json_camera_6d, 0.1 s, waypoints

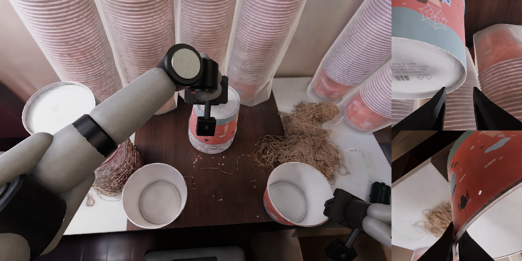R 341 190 538, -1 15 99, -88 -47 6, 4. L 11 -96 576, -16 0 99, -99 -3 -16, 29. Camera 693, 4 -47 -88
{"right": {"position": [0.341, 0.190, 0.538], "rotation": [-0.477, 0.869, -0.132, -0.879, -0.473, 0.065], "gripper": 0.004}, "left": {"position": [0.011, -0.096, 0.576], "rotation": [-0.026, 1.000, -0.008, -0.987, -0.026, -0.159], "gripper": 0.029}}

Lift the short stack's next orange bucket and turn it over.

{"right": {"position": [0.341, 0.183, 0.549], "rotation": [-0.468, 0.877, -0.108, -0.884, -0.465, 0.054], "gripper": 0.002}, "left": {"position": [0.007, -0.092, 0.588], "rotation": [-0.016, 1.000, -0.005, -0.986, -0.017, -0.166], "gripper": 0.030}}
